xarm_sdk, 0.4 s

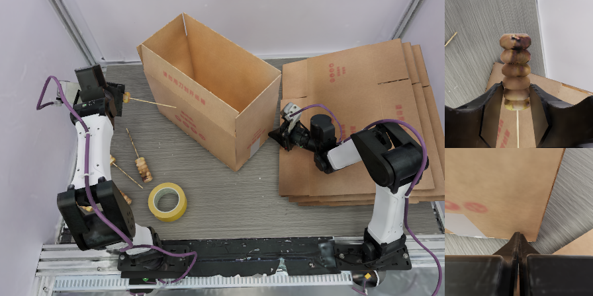R 392 -56 47, 56 78 -28, 81 -59 -3, 0. L 416 407 238, 70 33 -63, 71 -21 67, 31. Camera -148 64 963, 47 4 -88, 0 -100 -5
right.set_servo_cartesian([391.8, -56.1, 47.0, -174.8, -73.8, 48.9])
right.set_gripper_position(0)
left.set_servo_cartesian([416.4, 407.3, 237.6, 133.3, -22.3, 95.7])
left.set_gripper_position(311)

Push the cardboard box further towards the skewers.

right.set_servo_cartesian([414.6, -45.9, 59.4, -177.8, -75.3, 52.9])
left.set_servo_cartesian([415.9, 406.3, 332.3, 119.0, -11.3, 100.2])
left.set_gripper_position(117)
